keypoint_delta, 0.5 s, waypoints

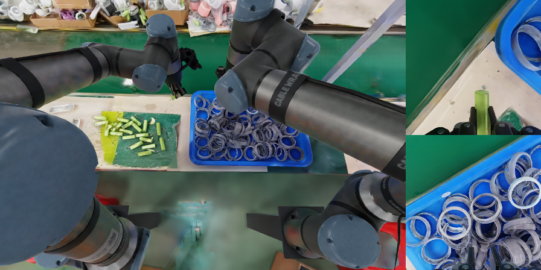R 103 571 384, 0 100 0, 86 0 -51, 19. L -107 665 435, 0 100 -1, 64 0 -77, 14. Camera 747, 0 93 36, 100 0 0

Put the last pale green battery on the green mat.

R500500500496500502504500498 L461522412494499514506499489
